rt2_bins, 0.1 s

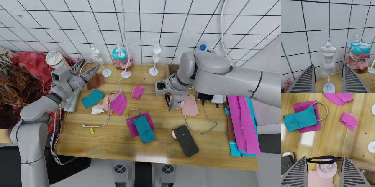R 347 -135 132, -1 7 -100, 99 14 0, 101. L 524 268 206, 87 -35 -34, -37 -93 0, 78. Base. Camera 141 -9 788, 34 2 -94, 0 -100 -3

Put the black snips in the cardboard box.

0 145 121 132 129 128 124 50 128 128 128 128 128 128 84 128 128 128
